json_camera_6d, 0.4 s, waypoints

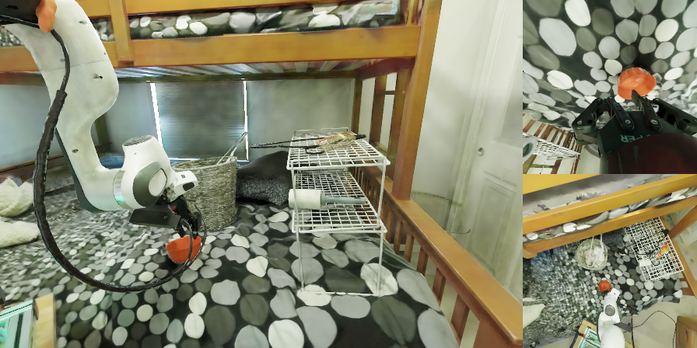R -229 191 806, 18 80 58, -95 -2 32, 45. Camera 528, -1 -95 -30
{"arm": {"position": [-0.229, 0.191, 0.806], "rotation": [-0.267, 0.604, -0.751, -0.947, -0.019, 0.321], "gripper": 0.045}}

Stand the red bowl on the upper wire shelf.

{"arm": {"position": [-0.225, 0.185, 0.814], "rotation": [-0.267, 0.620, -0.738, -0.946, -0.020, 0.325], "gripper": 0.044}}
